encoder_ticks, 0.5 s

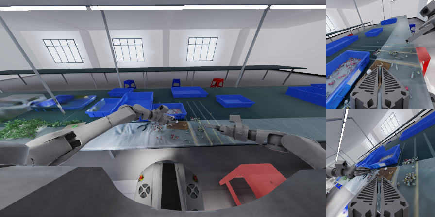R joints -103 -48 19 -102 68 -42 38, 271 -250 129, 65 71 -28, 46 -66 -59, 9. L joints 46 45 52 -104 -35 31 -25, 353 -55 105, 43 -74 -52, -90 -40 -18, 8. Base. Camera -239 26 568, 86 2 -51, 1 -100 -1
871,1498,2267,886,2819,1576,2483,9,2567,2565,2637,862,1655,2401,1765,8,0,0,2048

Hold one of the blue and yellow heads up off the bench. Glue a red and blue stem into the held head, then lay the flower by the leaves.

949,1556,2230,888,2940,1473,2369,0,2750,2627,2546,822,1625,2215,1788,0,0,0,2048
